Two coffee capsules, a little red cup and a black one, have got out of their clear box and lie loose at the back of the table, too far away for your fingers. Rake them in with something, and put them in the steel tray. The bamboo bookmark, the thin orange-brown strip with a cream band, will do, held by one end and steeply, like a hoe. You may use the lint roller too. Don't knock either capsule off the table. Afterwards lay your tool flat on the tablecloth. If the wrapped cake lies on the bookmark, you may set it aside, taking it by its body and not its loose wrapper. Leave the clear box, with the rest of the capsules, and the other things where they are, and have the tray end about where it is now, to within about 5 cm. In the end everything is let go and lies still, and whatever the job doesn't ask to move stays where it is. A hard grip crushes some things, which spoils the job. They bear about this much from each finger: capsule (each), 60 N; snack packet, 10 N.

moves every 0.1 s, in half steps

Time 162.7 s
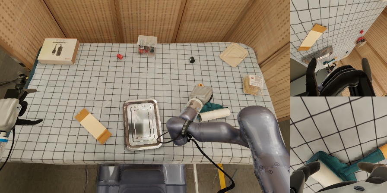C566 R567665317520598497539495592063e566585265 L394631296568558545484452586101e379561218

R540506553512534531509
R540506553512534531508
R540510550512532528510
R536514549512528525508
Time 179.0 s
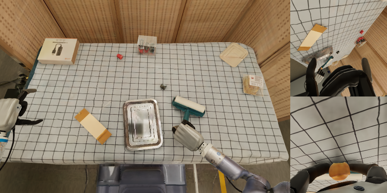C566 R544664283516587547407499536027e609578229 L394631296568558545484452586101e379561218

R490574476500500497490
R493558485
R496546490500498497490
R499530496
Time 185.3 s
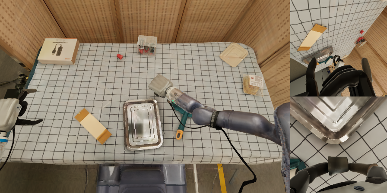C566 R513667325500600500425500567027e579576265 L394631296568558545484452586101e379561218

R442506399
R452516411
R462532435
R470544451
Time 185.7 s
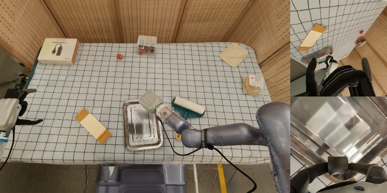C566 R504671308500600499426500567027e574579265 L394631296568558545484452586101e379561218

R490542479
R497536492
R501522501
R500514500
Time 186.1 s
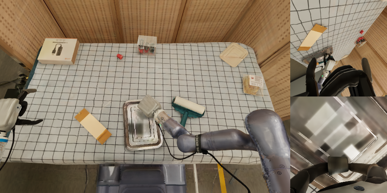C566 R503677306500600499426500567027e572585263 L394631296568558545484452586101e379561218

R500506500500500500530
R501504499500500500530
R500502500500500500520
R501502501500500500506e493496504
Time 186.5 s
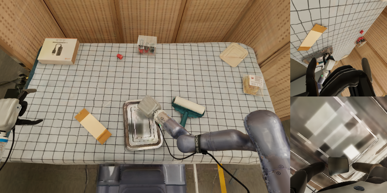C566 R503678306500600499426500567044e572586263 L394631296568558545484452586101e379561218

hold
hold
R503498503
hold
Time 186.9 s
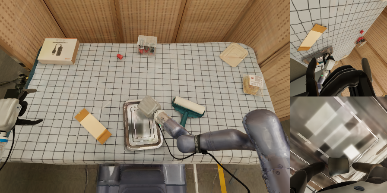C566 R503678306500600500426500567044e571585264 L394631296568558545484452586101e379561218

hold
hold
hold
R510464501500506500500 L547510495506516511500
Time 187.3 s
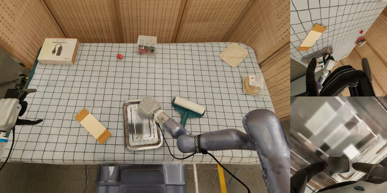C566 R503677306500600499426501567044e572584264 L395632296568559544487451586101e379562218

R520430500500512500500 L595518489510532521500
R551424505501520501505 L621522487512540522493
R579438505500524500505 L617520489513540524493
R602456504499524499506 L617520489513540524494
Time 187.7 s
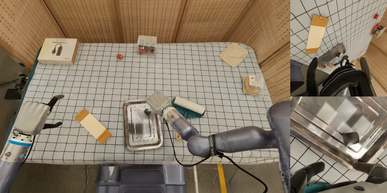C566 R515663306500600500436500577046e580574264 L417636293566568532519444581095e381570222

R608462504500522500506 L619520487512540522500
R613468504500518500507 L619522487512540522495
R615472503501516499506 L617524486513540524500
R615474503501514499507 L617522486512540522495
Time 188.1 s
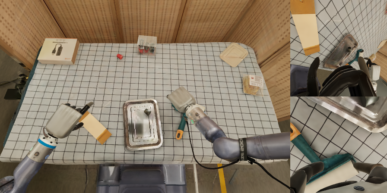C566 R538657307500600500446500584049e593565257 L441641291560577521550444565088e384576229

R613476501500514500506 L617522486510540524500
R616474501500514497507 L619522484512540525495
R615474500500514497506e540442453 L619522484510540524500
R613474501500512500507 L619522484510540524495
